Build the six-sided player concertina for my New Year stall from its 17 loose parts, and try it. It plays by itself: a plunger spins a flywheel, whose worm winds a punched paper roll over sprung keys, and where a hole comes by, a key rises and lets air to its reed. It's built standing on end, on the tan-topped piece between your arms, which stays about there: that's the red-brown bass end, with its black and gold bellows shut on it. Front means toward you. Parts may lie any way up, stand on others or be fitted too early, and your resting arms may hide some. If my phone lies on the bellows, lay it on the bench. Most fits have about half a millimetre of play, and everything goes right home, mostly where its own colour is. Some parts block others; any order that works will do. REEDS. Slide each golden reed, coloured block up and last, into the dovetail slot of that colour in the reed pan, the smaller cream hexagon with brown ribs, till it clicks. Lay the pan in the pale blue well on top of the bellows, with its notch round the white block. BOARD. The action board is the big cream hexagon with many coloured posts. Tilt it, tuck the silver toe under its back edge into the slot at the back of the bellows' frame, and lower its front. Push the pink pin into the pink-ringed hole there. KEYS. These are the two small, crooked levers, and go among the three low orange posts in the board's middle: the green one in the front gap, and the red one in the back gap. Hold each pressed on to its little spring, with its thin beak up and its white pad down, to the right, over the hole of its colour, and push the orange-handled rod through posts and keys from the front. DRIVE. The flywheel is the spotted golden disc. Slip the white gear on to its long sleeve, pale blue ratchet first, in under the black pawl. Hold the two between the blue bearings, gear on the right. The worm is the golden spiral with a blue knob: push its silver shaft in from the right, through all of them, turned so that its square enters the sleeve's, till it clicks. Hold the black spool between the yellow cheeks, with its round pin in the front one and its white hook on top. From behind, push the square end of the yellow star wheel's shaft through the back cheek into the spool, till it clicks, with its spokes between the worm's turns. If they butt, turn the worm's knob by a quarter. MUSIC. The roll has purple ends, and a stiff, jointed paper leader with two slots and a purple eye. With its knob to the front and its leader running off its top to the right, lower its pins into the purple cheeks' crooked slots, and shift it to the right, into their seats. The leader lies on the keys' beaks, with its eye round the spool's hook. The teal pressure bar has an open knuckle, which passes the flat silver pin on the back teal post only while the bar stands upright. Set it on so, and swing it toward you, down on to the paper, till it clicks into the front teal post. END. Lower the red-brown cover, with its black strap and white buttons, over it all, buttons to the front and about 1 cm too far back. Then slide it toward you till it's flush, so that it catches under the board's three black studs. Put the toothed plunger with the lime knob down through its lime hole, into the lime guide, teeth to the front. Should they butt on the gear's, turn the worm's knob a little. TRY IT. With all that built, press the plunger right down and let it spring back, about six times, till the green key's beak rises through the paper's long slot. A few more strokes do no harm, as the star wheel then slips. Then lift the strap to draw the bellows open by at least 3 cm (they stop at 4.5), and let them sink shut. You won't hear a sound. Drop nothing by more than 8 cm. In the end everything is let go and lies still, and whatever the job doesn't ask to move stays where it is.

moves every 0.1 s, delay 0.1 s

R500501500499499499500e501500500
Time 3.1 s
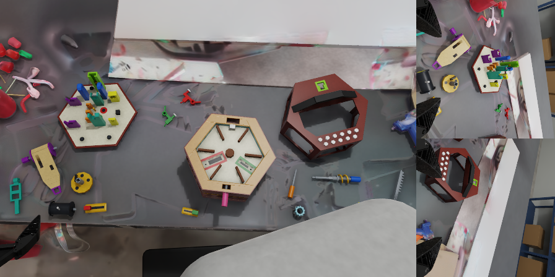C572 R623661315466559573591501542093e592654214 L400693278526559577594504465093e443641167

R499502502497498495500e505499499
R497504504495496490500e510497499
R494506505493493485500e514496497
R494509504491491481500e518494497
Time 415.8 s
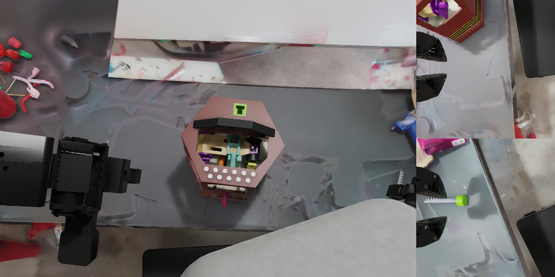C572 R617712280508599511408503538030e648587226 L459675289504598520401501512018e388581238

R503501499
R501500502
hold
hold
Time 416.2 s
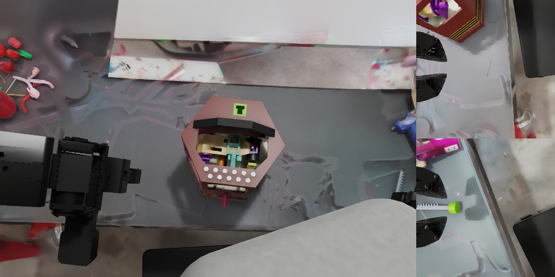C572 R617712280508599511408503539030e648588224 L459675289504598520401501512018e388581238

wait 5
R500505501500500500511
R501510501500500500511
R500512499499499500508
R500512497
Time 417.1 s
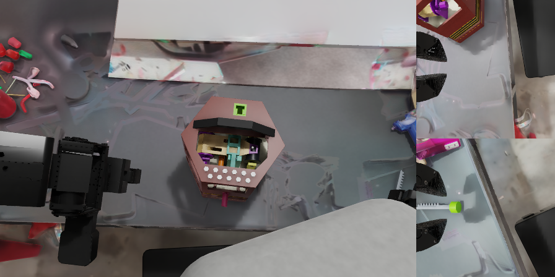C572 R617715281507599512408502539038e648588226 L459675289504598520401501512018e388581238

R500511498
R500510498
R500509498
R499508498
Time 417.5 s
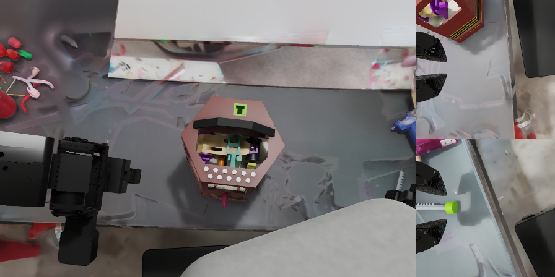C572 R618718281507599512408502539040e647588231 L459675289504598520401501512018e388581238

R499507497
R499507498
R500506498
R499505498
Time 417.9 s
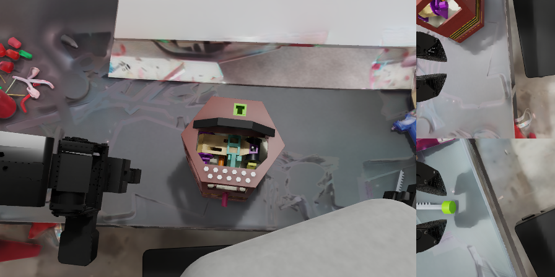C572 R618721281507599512408502538040e646588234 L459675289504598520401501512018e388581238

R499505498
R499505498
R500506498
R500506498
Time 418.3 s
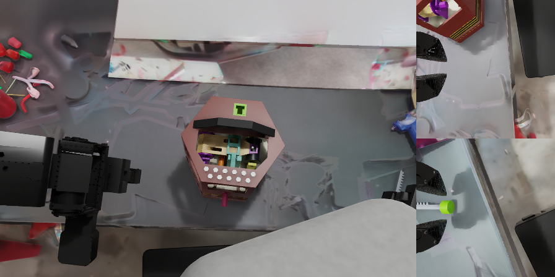C572 R618723282507599512408502538040e646588236 L459675289504598520401501512018e388581238

R500505498
R499505498
R499506498
R499506498
